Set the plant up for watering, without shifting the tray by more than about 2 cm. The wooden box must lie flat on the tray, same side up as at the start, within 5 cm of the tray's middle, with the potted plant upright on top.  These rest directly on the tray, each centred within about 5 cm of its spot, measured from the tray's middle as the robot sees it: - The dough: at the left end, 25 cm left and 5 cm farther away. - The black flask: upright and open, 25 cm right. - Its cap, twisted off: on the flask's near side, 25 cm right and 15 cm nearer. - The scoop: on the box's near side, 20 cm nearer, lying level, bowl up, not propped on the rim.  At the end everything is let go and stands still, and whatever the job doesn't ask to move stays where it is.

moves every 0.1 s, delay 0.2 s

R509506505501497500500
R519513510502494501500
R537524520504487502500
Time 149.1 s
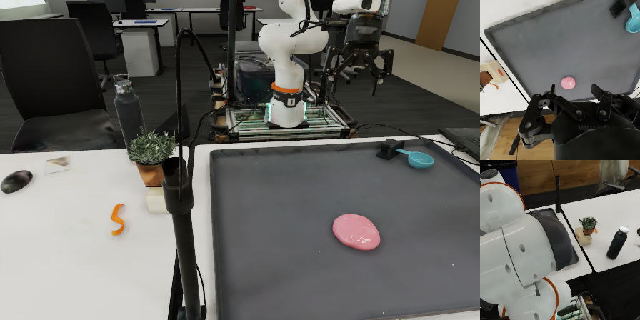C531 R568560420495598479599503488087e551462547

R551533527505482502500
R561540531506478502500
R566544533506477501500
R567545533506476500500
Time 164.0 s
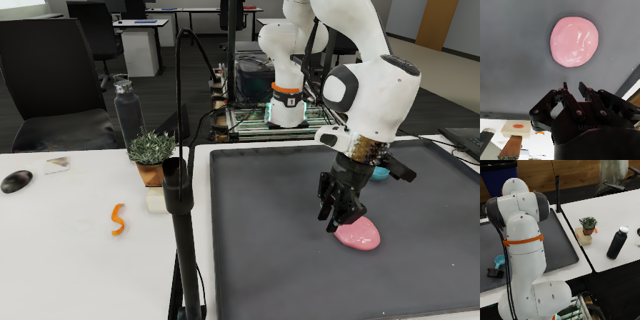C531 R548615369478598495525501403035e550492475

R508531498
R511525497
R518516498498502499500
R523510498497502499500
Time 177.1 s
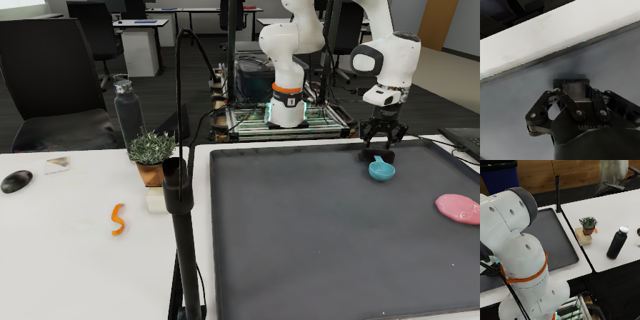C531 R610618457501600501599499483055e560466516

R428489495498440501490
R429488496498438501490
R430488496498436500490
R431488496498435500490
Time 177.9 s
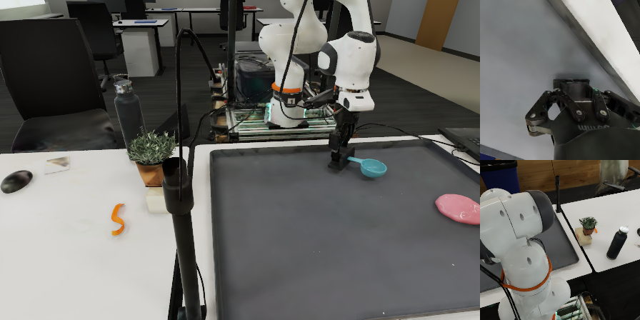C531 R576617449501600502559498581055e553464520

R466506503498466500490
R482510505498480501490
R492513504498488501490
R496509502497493501490
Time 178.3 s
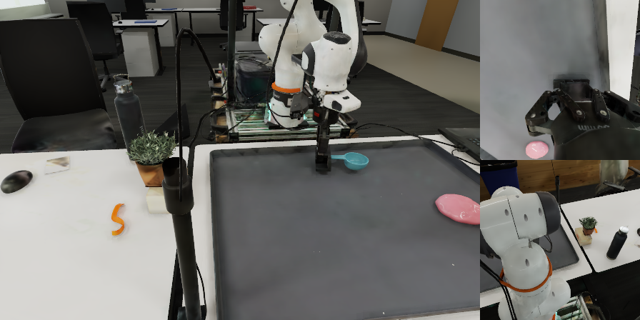C531 R562618448501600502518497598055e550464520

R496504500497495501490
R496501499497496501520
R496501499497497500521
R496501499497497500521
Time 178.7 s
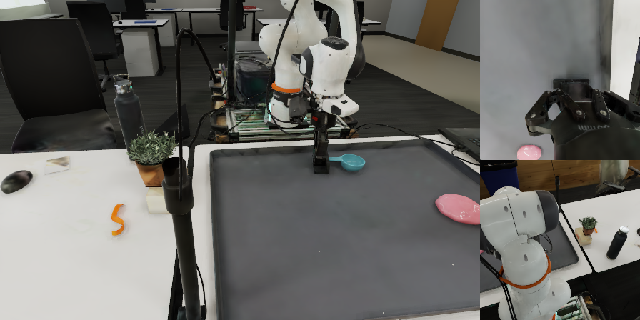C531 R561620449501600503513497599055e550465517

R496500499497497500514
R496499500497498501505
R497498502
R498497502
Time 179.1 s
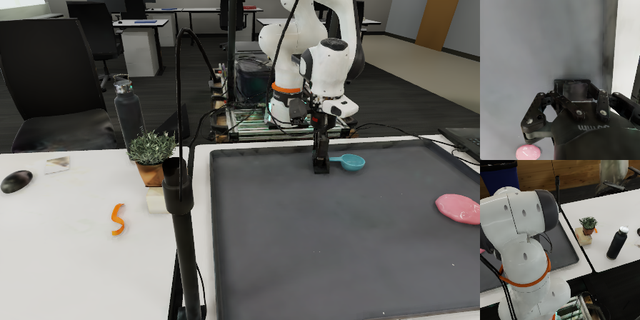C531 R561621448501600502511498599076e550465516

R499497502
R500496501
R500496501
R501496501
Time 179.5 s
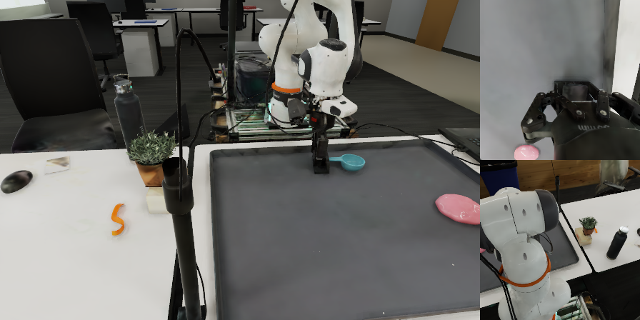C531 R560621448500600501509499600076e550465516

R501497501
R501498501
hold
hold
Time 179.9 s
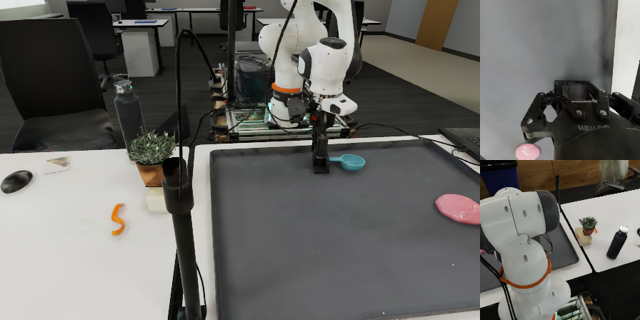C531 R560621448500600500510500599076e550465518

hold
hold
R501487500501500500511
R501474500501500500511
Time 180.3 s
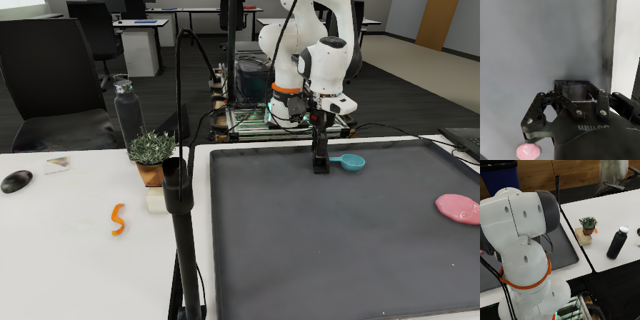C531 R560620448500600500511500599076e550465519

R501463487501500500509
R501456474
R487463467500499506500
R471473465500498511500
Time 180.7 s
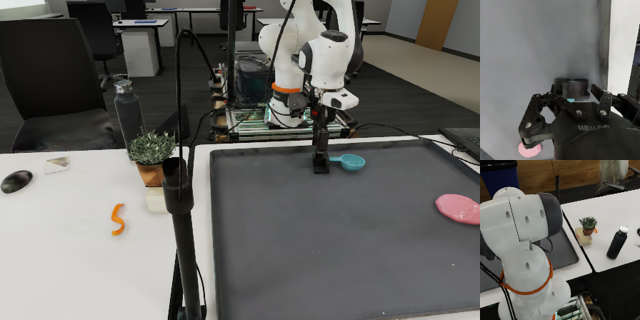C531 R560615447500600500511500599087e549464523

R445486468501497520500
R427495471502497526500
R415500470502497529500
R412503469502497531500
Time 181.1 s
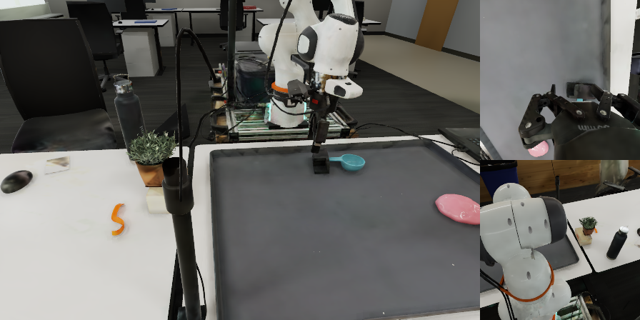C531 R550605438487599497507504600087e548463526

R411505467503497531500
R411506465503497532500
R411506464503498532500
R411507463503498532500
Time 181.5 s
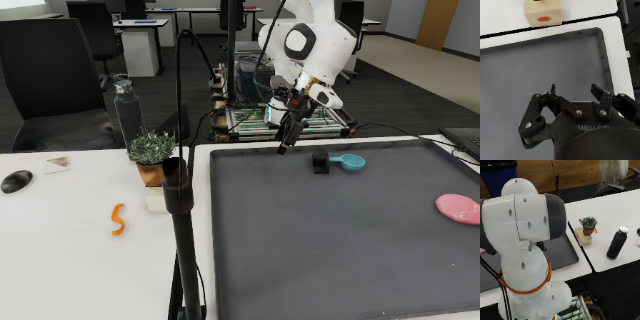C531 R523603431455589495502506600087e546464520

R411508462503498532500
R411509462504498532500
R413510463504498531500
R416511464504498530500
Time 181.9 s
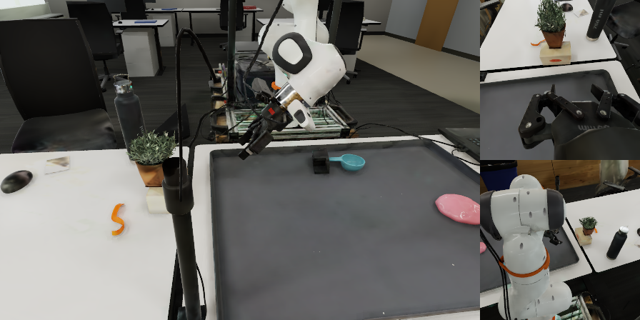C531 R495601423428569494497505600087e544469507

R432513468504499524500
R447514473503499519500
R470514479503500512500
R486512485502500506500
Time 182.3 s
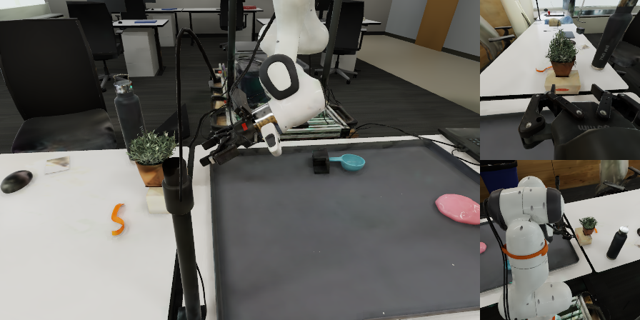C531 R470600416411545493494502600087e542476493

R496510490502500503500
R499508493
R500507495
R501508495
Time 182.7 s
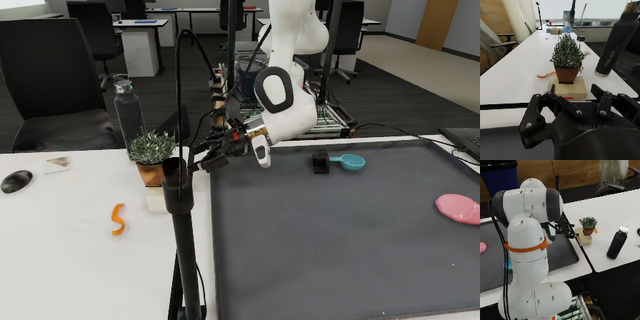C531 R465601413408539494494501600087e541481487

R501508496
R501507497
R500504498
R500502500
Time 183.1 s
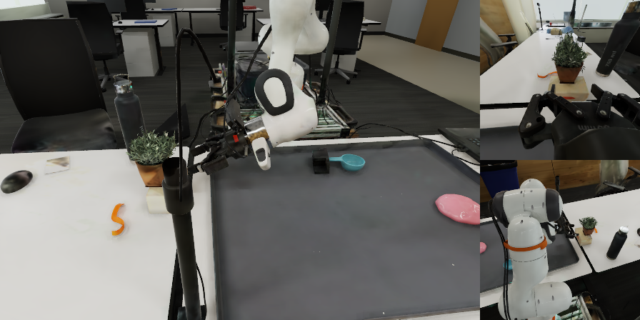C531 R465602412408538494493500600087e541482486

hold
R500498502
R500498502
R501499502
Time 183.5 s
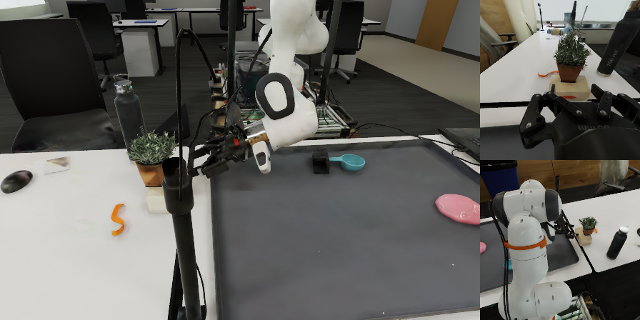C531 R465604411407537494493500600087e541483484

R501499502
R502499502
R501499502
R501499502
R501499502
R501499501
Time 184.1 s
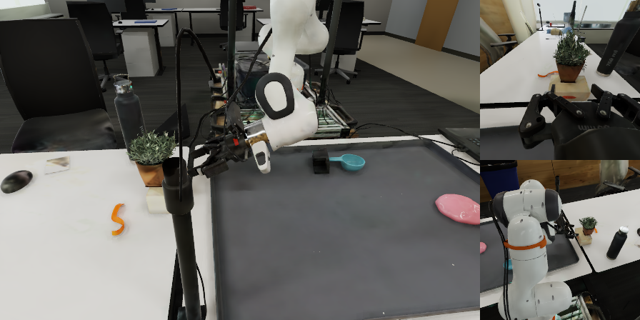C531 R465604411407537494493500600087e541483484

R490505501
R479512501
R467517500
R460522496
R456523492
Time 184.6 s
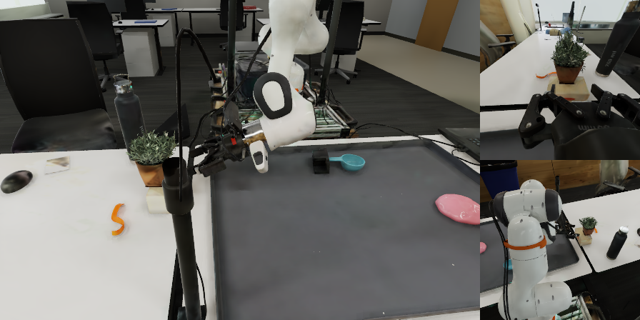C531 R462603412407537496495500600087e541484484

R455523490499497499500
R460520489499497499500
R465517488499497499500
R470512488499497499500
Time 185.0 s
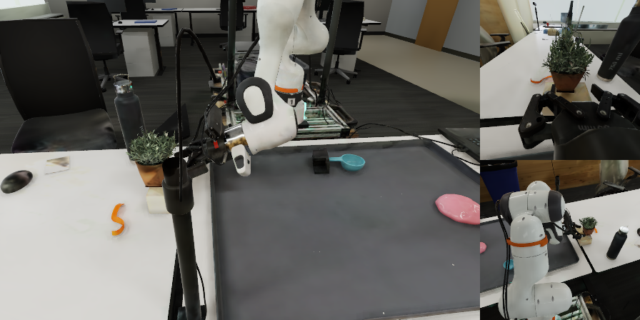C531 R451606413407537497496499600087e537487481

R473509489499497499500
R480508490499496498500
R486509492500496498500
R491510493500496498500
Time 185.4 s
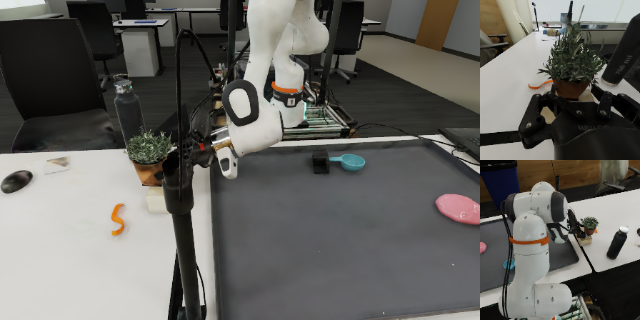C531 R443607412407536497497500600087e534489480

R494511493501496499500
R495511493501496499500
R495511493501496499500
R496510495
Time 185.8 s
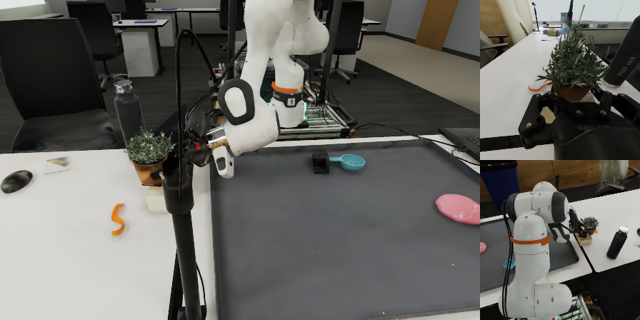C531 R441607412407537497496500600087e533489480

R497507497
R499504497
R501501498
R502499498
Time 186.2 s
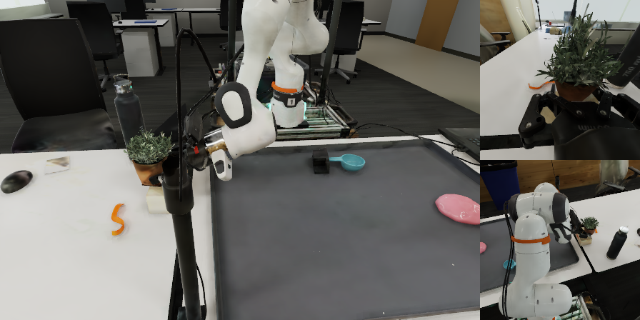C531 R440609411407537494493498600087e532491479

R502499500
hold
R501499502
R500499502
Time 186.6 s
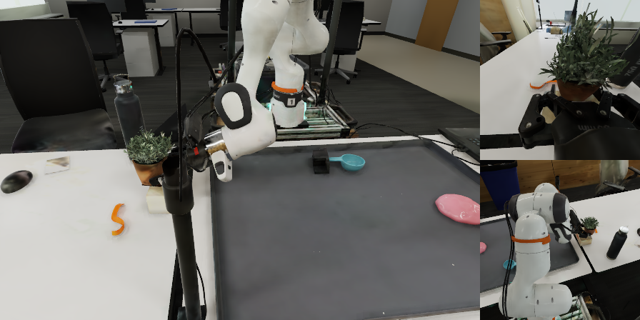C531 R440610410408538494493499600087e532491478

R500499502
R501499501
R501499501
R501499501
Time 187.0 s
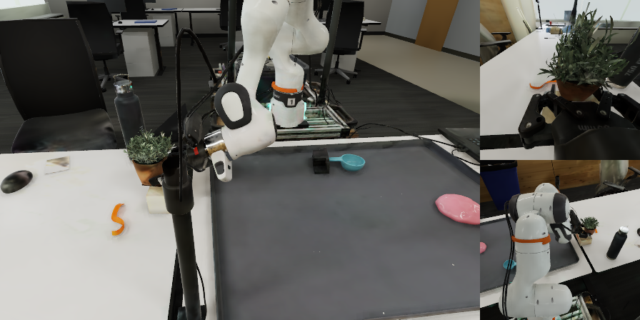C531 R440610410408538494493499600087e532491478

R501498501
R500498502500501500460
R500498502500501500460
R500498502500501500460
R501498501500501500460
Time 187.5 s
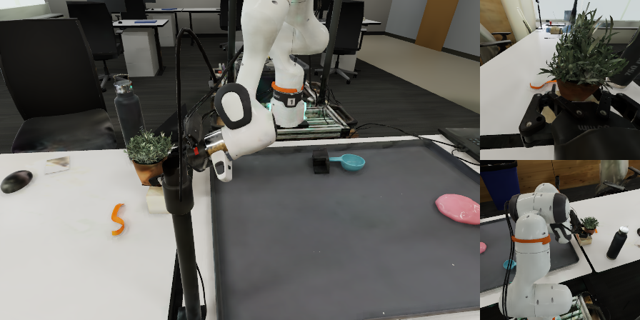C531 R440610410408538494493499600079e532491478

R501498501500501500460
R501498501500501500460
R501499501
R501499501
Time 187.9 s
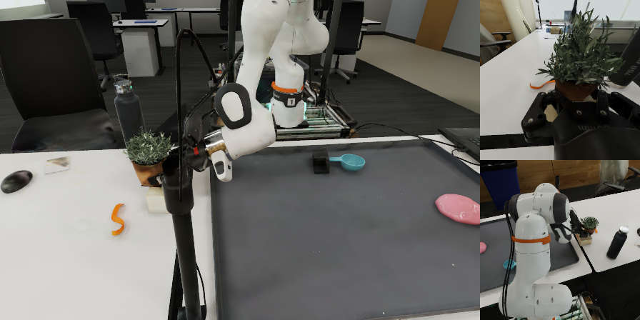C531 R440610410408538494493499600073e532491478

R501498501
R501499501
R500499502
R500499502
R500499502
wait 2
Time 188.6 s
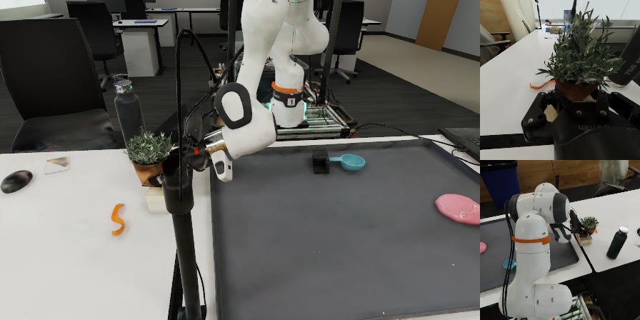C531 R440610410408538494494500600073e532491479

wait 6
R502488499
R504478499500499500490
R517475500500497500490
R531476502500495500490
R554482505501492500490
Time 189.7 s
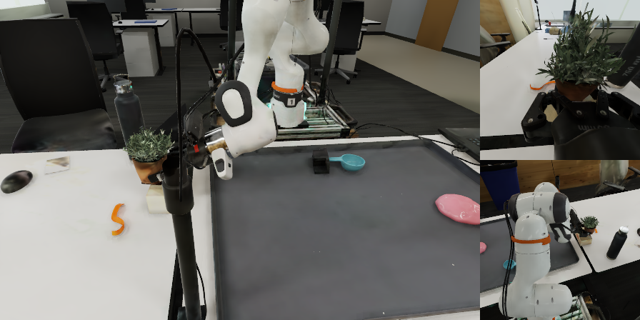C531 R440607410408538494494500600073e533489480

R571486507501490500490
R583488509501488501490
R588487510499487501490
R588486511498487501490
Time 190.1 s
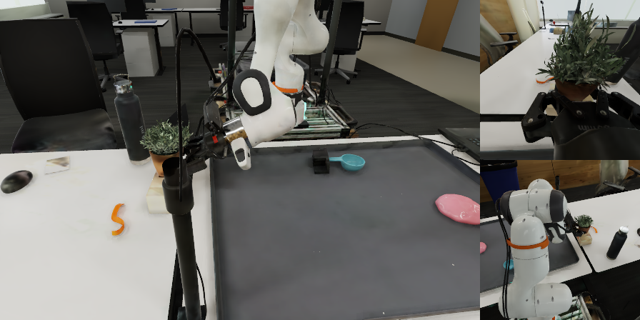C531 R455603411409539489488499599073e537483486

R587486511498487501490
R585485510498487501490
R584486510497488500490
R584487511497488500490
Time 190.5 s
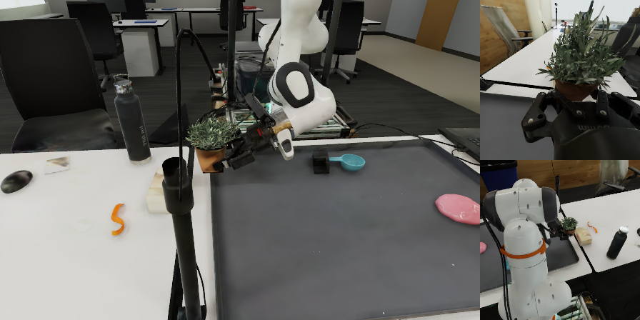C531 R483600413411539477474498597073e546476494

R584487510497489500490
R584489510498489500490
R584491509498489499490
R585494506498489499490
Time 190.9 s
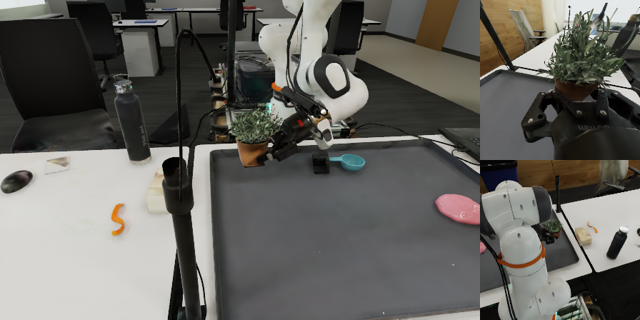C531 R509597416414538466462498592073e552471501

R584496504497489499490
R585499503497489500490
R585503503498489499490
R586508503498489499490
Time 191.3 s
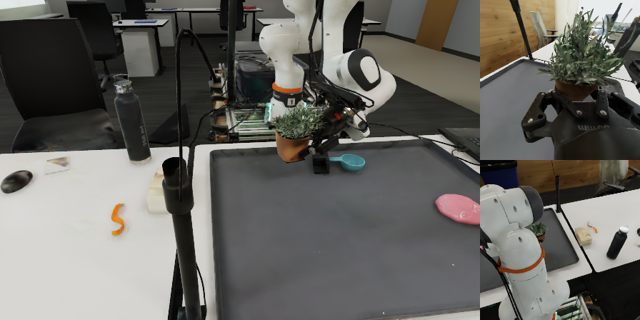C531 R536596419419538455450498587073e559470506

R587512503498489499490
R588518502498489499490
R590524502498490499490
R590530502498490499490
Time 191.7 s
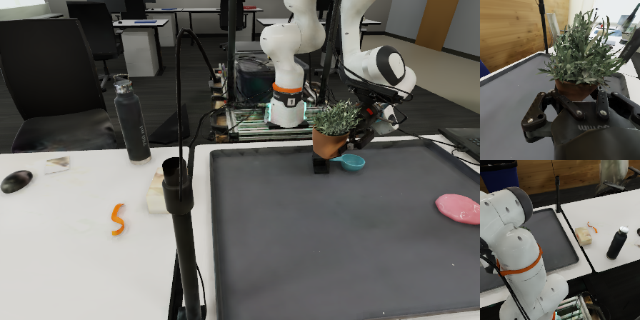C531 R562596423427538444439498579073e565470508

R590535502498490499490
R587541502499491499490
R585544503499491499490
R573545502499493498490
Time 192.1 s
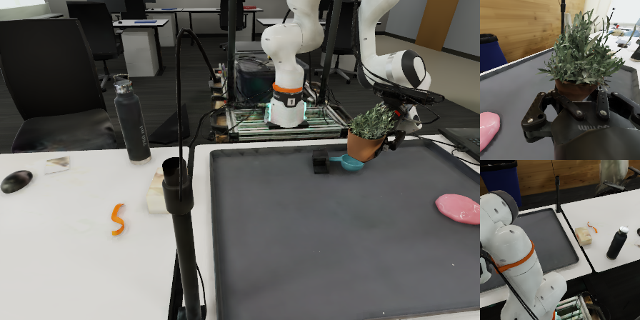C531 R587601426435538434428498570073e574475504

R561544500498495498490
R541541496498497499490
R527538493
R516531490
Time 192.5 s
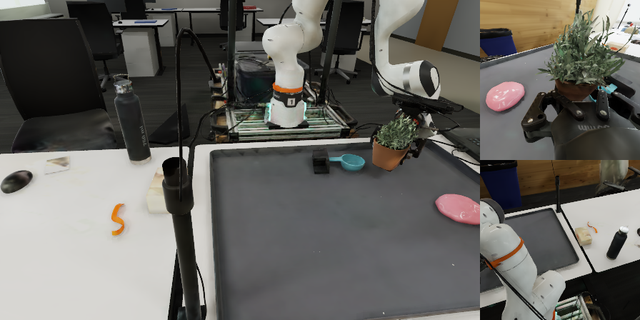C531 R607611430441539429422498563073e584483498

R511525489497500498490
R509521490497499498490
R508518490497499498490
R507515493497499499490
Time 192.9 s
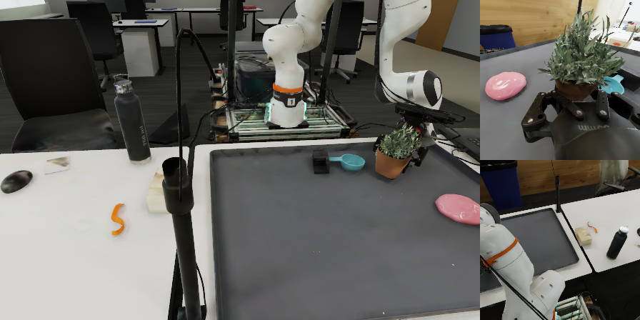C531 R610618431441539429422497563073e589489494

R505513495496499499490
R506511494496499498514
R507509493496499498514
R507508493497498499514
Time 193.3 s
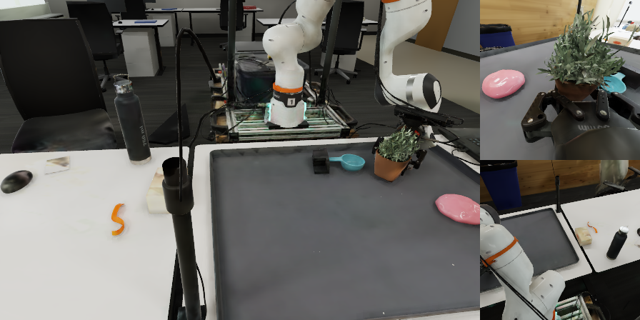C531 R610620431441539430423497563073e590490493

R508508493497498499509
R508509493497498498500
R508510493497498498500
R507510495
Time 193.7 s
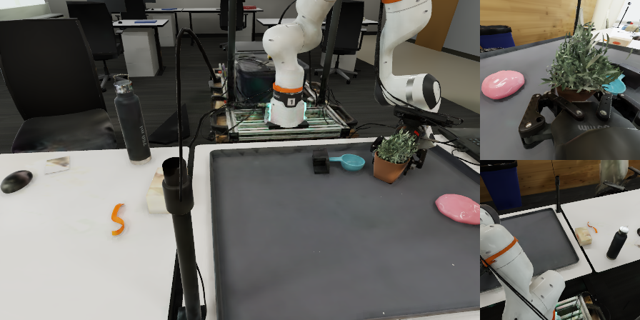C531 R610619431441538429423497563087e590490493

R505510496
R504508497
R502505498
R501502499
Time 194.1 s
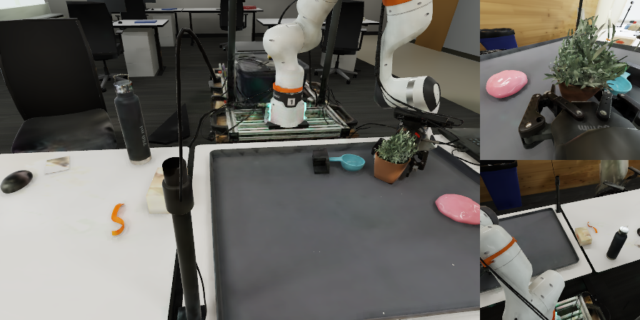C531 R611621430442537427422500562087e591492493

hold
hold
hold
hold
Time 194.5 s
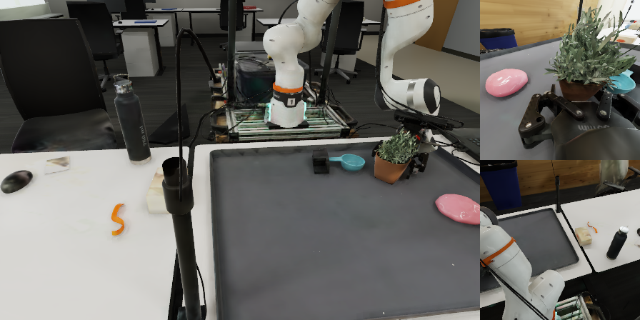C531 R612622429442537427422500562087e592493493

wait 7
R506497508
R512496515
R517494523
R519492529
R520488534
R519483536500503502500
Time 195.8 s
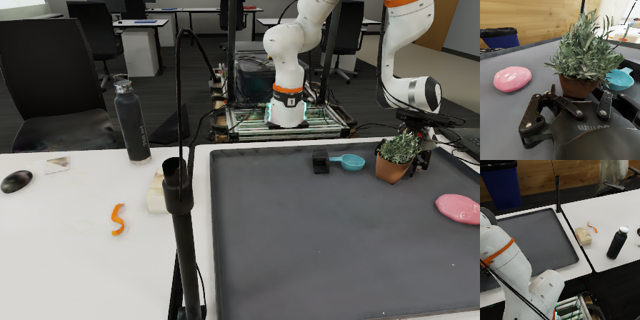C531 R616622432445539426420501560087e593492494

R519472538499504501500
R519462540499505501500
R508443531496508493500
R496429523494511486500
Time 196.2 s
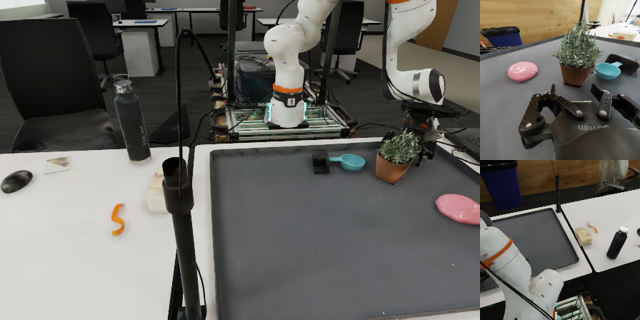C531 R624618442446540426420502560087e594490499

R471418503491516477500
R450415490489519470500
R429426474489522465500
R416436466489523464500
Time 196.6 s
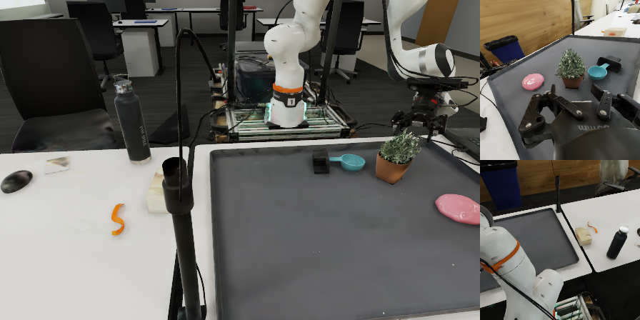C531 R628599446446544429428519567087e586479508

R408451461490524465500
R407463461491524467500
R407472464492525468500
R408477468492526468500
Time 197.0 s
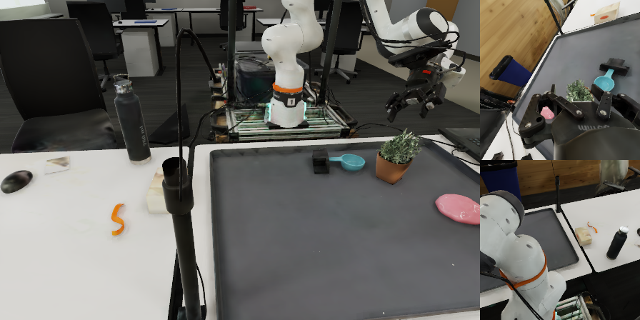C531 R608579431450556434456549575087e565465524

R408478474493527469500
R407478479493528469500
R407478486494529470500
R407478491494529471500
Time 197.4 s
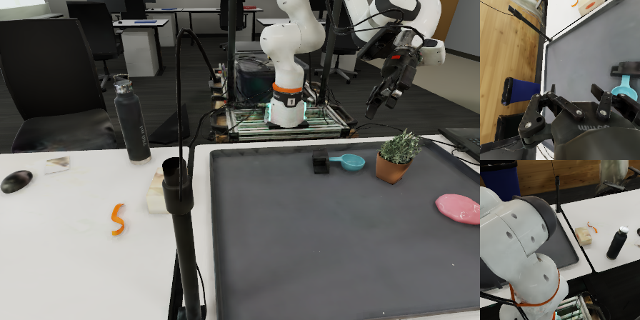C531 R581570417455567441495564576087e552462536

R407478497495530472500
R407478500496530473500
R407479504497530474500
R407479506498529475500
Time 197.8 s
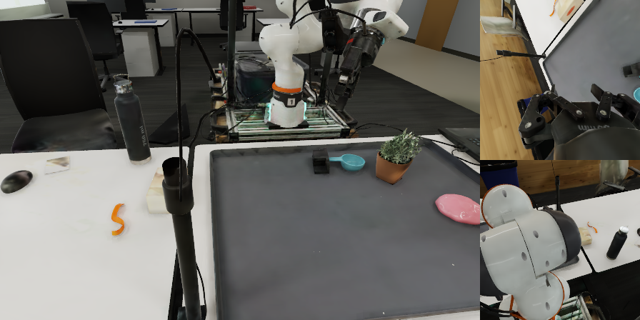C531 R553561410460576448537565566087e545462545

R407480508499530476500
R408480509500530477500
R408483513501531478500
R408487517502532478500
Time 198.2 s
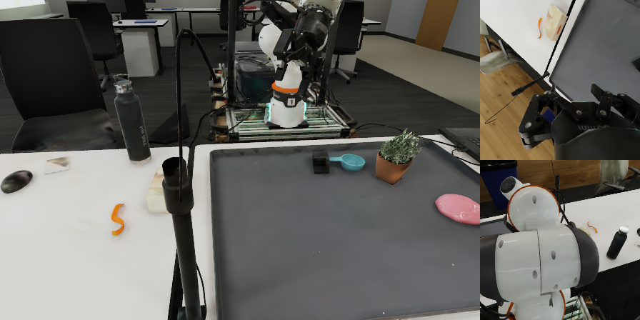C531 R524553411467583456572553545087e540463551

R408492524504534479500
R409495528506534479500
R410500532507535480500
R411503534508535480500
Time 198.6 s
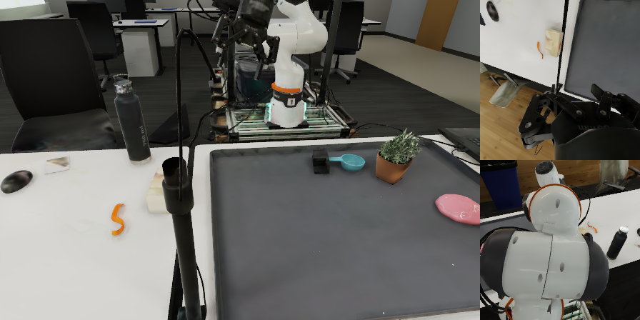C531 R495546415474589462593533515087e536464553

R413507537509536481500
R414510540510536481500
R416512542511537482500
R418514544511537483500
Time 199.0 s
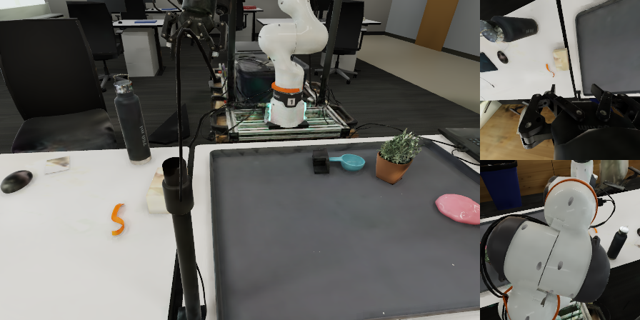C531 R466544427481594472597513479087e534464549

R420516546512538485500
R421518547513538485500
R425520548514537486500
R426520547514536487500
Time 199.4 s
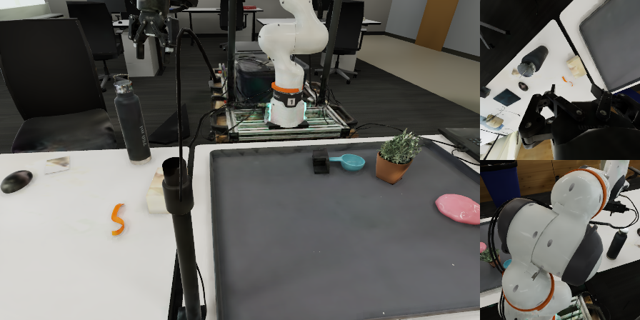C531 R440546442489598482584499445087e532464537

R440519536514529490500
R453518526513523491500
R474515511510514493500
R489512501508508494500
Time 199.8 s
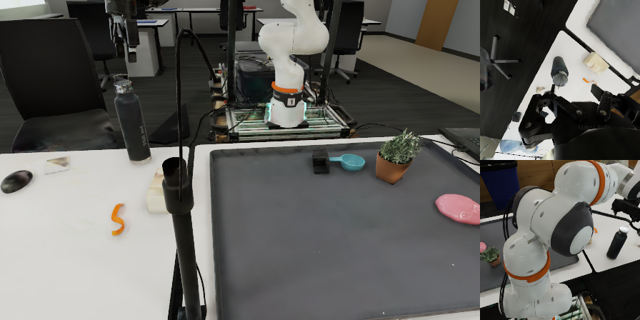C531 R418549458494599492560497420087e529467520

R499509496505504495500
R504506495504503495500
R506505497503502495500
R507505498502502494500
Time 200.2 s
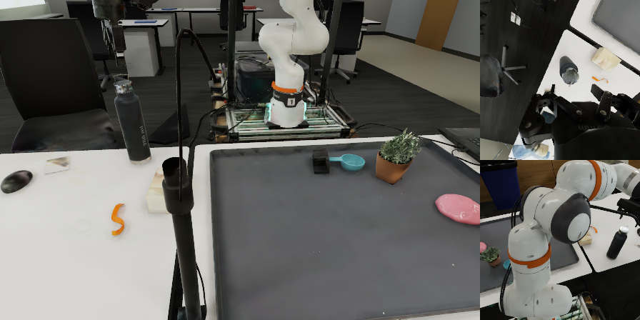C531 R412551460495600498554501416087e525471510

R506505499502501495500
R504505500502501497500
R502504500
R501502499
